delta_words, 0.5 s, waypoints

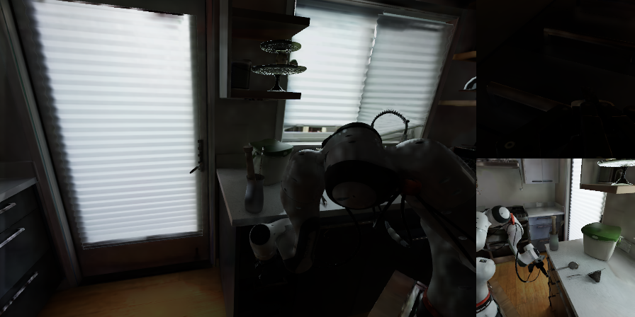R 168 715 695, 24 85 47, -91 36 -20, 0. Camera 475, 1 29 96, 100 -3 0

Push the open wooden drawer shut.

R left 7 down 2 away 16 tipaway 2 ccw 1 open 1
